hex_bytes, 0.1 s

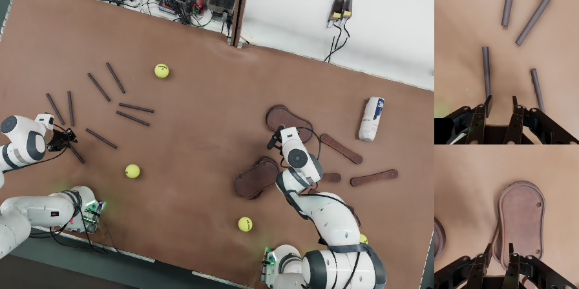R 349 1344 102, 15 95 27, 46 -31 83, 30. L -686 1349 82, 15 98 -14, 76 -2 65, 36. Camera 1436, 1 100 6, 100 -1 0

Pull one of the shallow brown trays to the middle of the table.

8137FB850800800800A678297B67F57FD80F7FB946
